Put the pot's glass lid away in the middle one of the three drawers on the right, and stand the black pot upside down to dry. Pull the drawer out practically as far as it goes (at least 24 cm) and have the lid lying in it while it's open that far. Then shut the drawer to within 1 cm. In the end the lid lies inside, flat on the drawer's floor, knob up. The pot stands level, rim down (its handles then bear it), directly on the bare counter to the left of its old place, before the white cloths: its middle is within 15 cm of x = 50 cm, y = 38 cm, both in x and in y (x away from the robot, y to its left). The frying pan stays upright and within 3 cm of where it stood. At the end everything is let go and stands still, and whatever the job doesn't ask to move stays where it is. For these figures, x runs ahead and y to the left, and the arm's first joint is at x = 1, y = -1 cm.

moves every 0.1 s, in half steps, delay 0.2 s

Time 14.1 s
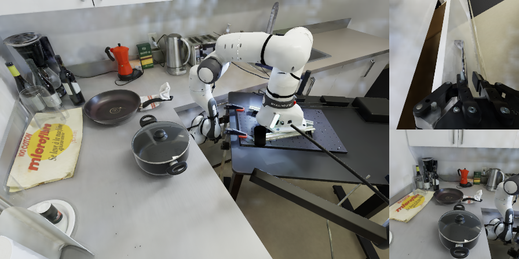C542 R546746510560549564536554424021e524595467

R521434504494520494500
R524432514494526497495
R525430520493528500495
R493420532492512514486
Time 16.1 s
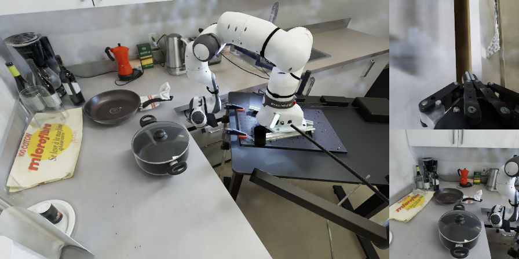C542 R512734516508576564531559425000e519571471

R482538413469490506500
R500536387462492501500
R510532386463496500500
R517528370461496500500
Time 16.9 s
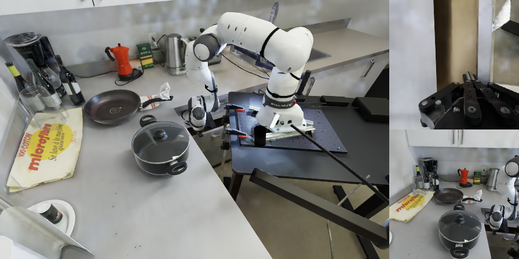C542 R507739500502590544536540416000e520571473

R520500398467496496500
R520498394464496498500
R519496390462496499500
R517494409469496499500
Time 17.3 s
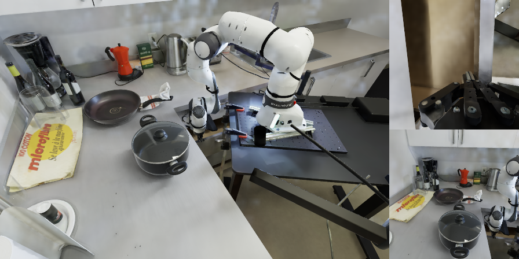C542 R509741487503596529537526411000e522572475

R518494399467498498500
R518496388462498499500
R519496381458498499500
R518498379458498499500
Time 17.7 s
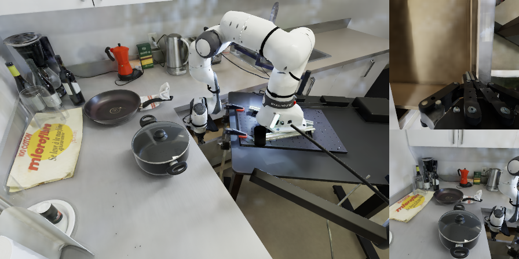C542 R509741477503599515538513408000e524572478

R518500388462498499500
R515502413474498499500
R512502424478498499500
R509500435481498499500
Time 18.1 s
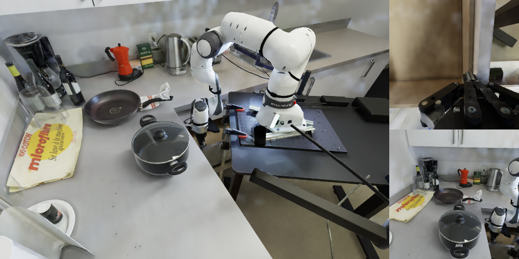C542 R511740466503600498538497408000e525574480

R507498440481498499500e506514506
R508498447483500498500
R509498448484500500500
R509498448484500500500
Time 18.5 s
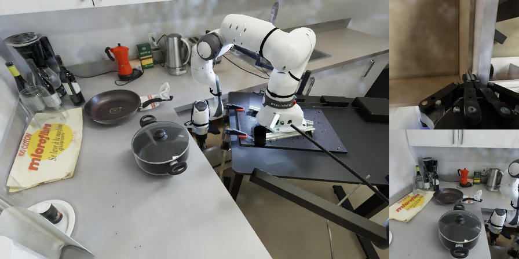C542 R511740460503600491539491408000e526576480

R510498446485500497500e501512497
R511498443485500497500
R512498449487498498500
R516496452489498497500
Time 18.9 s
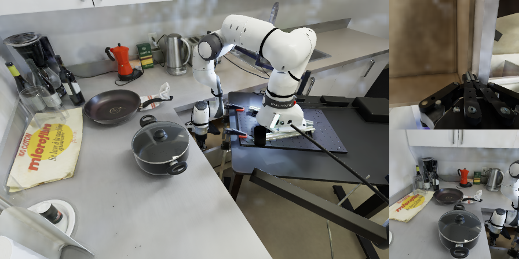C542 R510741458502599487539487409000e527577482

R519496452489500497500e493508488
R519496452489500497500
R519496452491500496500
R520498454491500496500
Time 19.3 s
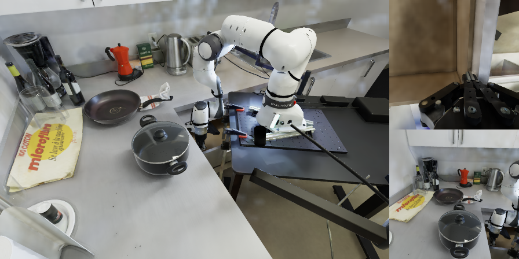C542 R510740458501599486539487409000e527578482

R520498454493500495500
R521498453493500495500
R520498454493500495500
R520498454493500495500
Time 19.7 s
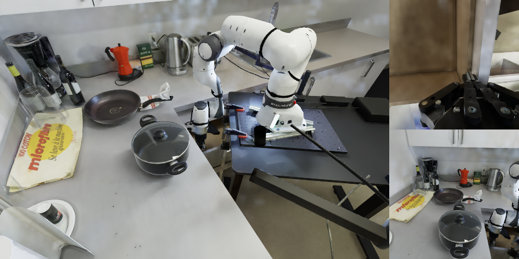C542 R510740458501599485540486409000e527578482

R509484479499504498500
R498472504504508500500
R485458530511510503500
R486458531511510503500
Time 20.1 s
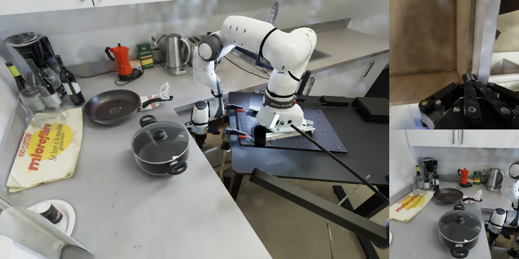C542 R509740458501599485539486409000e528577482

R480434565523516503500
R475412593534522503500
R474392612547522501500
R478376619555518499500
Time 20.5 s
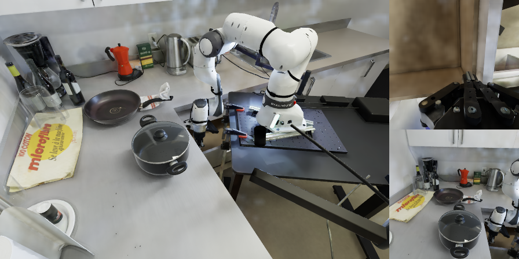C542 R505736464497600490533492406000e529572485

R493358603558508492500e480324458
R502344584560500484500e471318426
R514326557553494479500
R522358534538492482500
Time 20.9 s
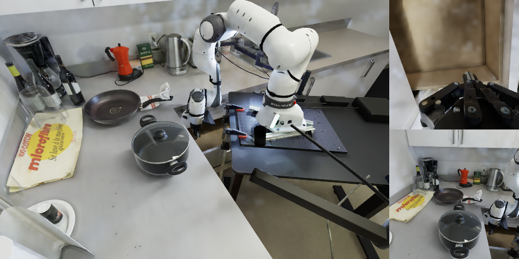C542 R500723480498599513527513405000e529556484

R530346529533488481500
R538338522525486479500
R544320516519482477500
R539352512515486482514
